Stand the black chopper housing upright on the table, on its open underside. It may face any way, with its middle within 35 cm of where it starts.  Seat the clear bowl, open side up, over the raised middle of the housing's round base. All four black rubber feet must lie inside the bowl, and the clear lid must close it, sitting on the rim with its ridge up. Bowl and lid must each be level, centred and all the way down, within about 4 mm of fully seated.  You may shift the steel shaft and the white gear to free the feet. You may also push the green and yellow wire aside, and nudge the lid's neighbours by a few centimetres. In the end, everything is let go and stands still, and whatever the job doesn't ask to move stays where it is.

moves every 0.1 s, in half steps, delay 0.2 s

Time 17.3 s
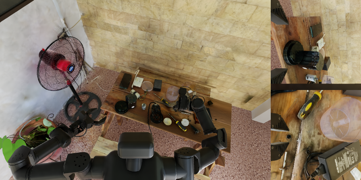C556 R592798398505596527599500483026e616734310 L440778381558542570577499436099e367709272

hold
hold
hold
hold
hold
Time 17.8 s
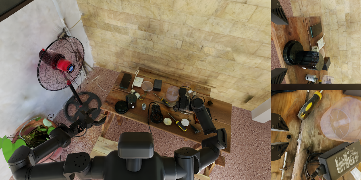C556 R592799398505596527599500483026e616735310 L440778381558542570577500436099e367709272

hold
R501526506
R501552514
R502556510
R501546504
R502530501
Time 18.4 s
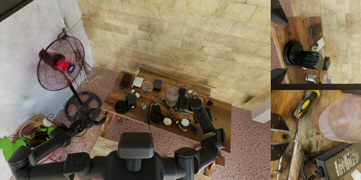C556 R592805401504596528599500483026e614736311 L440778381558542570577500436099e367709272

R500522500
R502514500
R502510500
R502506500500500500474
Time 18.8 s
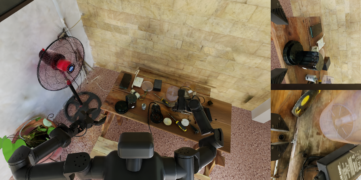C556 R592809402504596527599500483026e613737312 L440778381558542570577500436099e367709272

R501506498500500500474
R499506494498500500483
R501506494498500499489
R501506496498500499489
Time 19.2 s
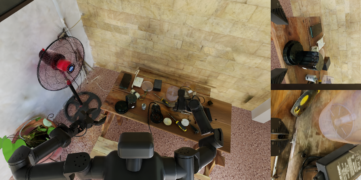C556 R592809402504596528599501483012e613737312 L440778381558542570577500436099e367709272

R501506496500500498489
R501476496
R501446496
R503424505
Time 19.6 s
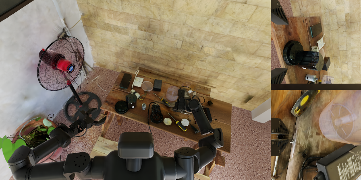C556 R592809401505596527599500483012e613737312 L440778381558542570577500436099e367709272

R505420511504500501490
R502428526506500501490
R501434541508500498490
R497448556508500498490
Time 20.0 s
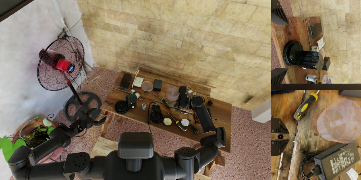C556 R592794403504596528599500483012e614733315 L440778381558542570577500436099e367709272

R495460565508500498490
R493466565508500498490
R492474570508502500490
R493480574508502500490
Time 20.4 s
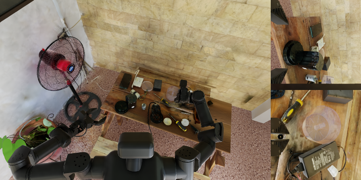C556 R592786414506594533599500483012e609729322 L440778381558542570577500436099e367709272

R492482572506500499490
R494486545
R495488547506500499490
R497492556506502499490
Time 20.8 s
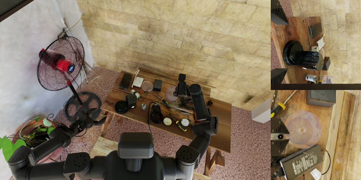C556 R590783427506593537599500483012e602725331 L440778381558542570577500436099e367709272

R491490558506502501490
R495488548
R500494527
R499500521502500500490
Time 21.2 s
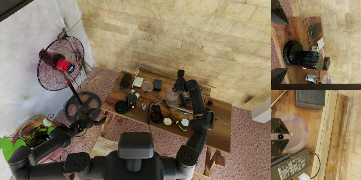C556 R590782437507591540598501482012e597720336 L440778381558542570577500436099e367709272

R499508523
R499510521503500497490
R498504517
R499506513
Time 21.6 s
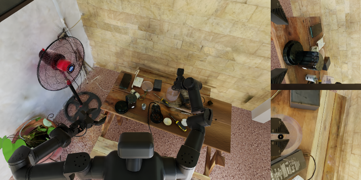C556 R590783442507590542598500482012e593718339 L440778381558542570577500436099e367709272

R499506513
R499504515
R499504513
R498502511502502500490
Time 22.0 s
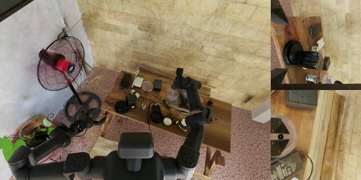C556 R589785444508590542598500482012e591717341 L440778381558542570577500436099e367709272

R501500506
hold
hold
hold
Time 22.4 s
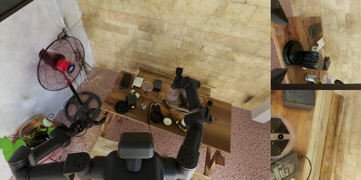C556 R589785445508590543598500482012e588716342 L440778381558542570577500436099e367709272

R501528514
R504556526
R503542514
R505532503
R503536503
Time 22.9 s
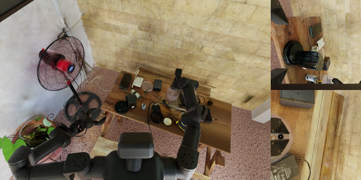C556 R589793448508590543598500482012e584715344 L440778381558542570577500436099e367709272

R500538498
R501530496
R501514498500500500514
R501508498500500500506
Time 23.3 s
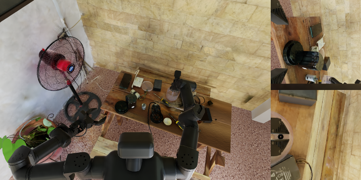C556 R590798449508590543598500482012e581716344 L440778381558542570577500436099e367709272

hold
hold
hold
hold
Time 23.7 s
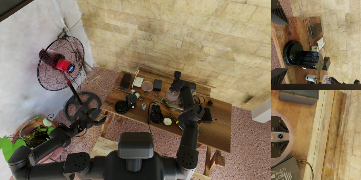C556 R590799449508590543598500482017e582716344 L440778381558542570577500436099e367709272

R500466500
R500434500
R502412500500502502509
R503408495500506502509
R513442468500518502507
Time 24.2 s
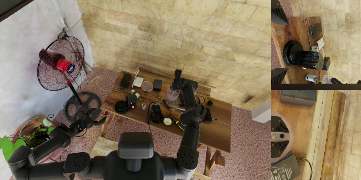C556 R590790448508590542598500481019e586716343 L440778381558542570577500436099e367709272

R520478446499526504500
R523512439495522505500e536576461
R521514442497522505500e522574462
R514510437497526507500
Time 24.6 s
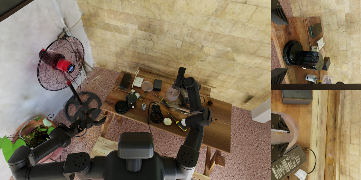C556 R595782439515591539594500466025e593722337 L440778381558542570577500436099e367709272

R519516440497524505500
R521516440497522503500
R523514433497526503500
R523514439497524503500
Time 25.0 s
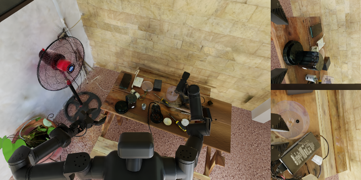C556 R598783427518592535586502450025e598734329 L440778381558542570577500436099e367709272

R523516439497522503500e549514447
R524514435497526503500e578484438
R529514433496522499500
R527516432494522499500
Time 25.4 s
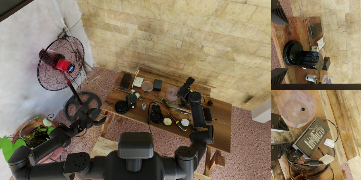C556 R602785415521593529574505433025e606738319 L440778381558542570577500436099e367709272

R525516430494524501500e558464449
R528514436496522499500
R524516437496522499500
R523516431494526501500e539466458
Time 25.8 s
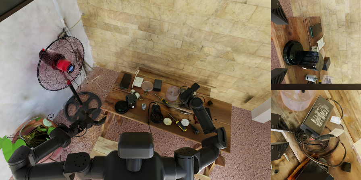C556 R608787402524594523562503422025e618732309 L440778381558542570577500436099e367709272

R524512435494522501500e536462463
R524516437496522501500
R521518440496522501500
R518518446496518501500
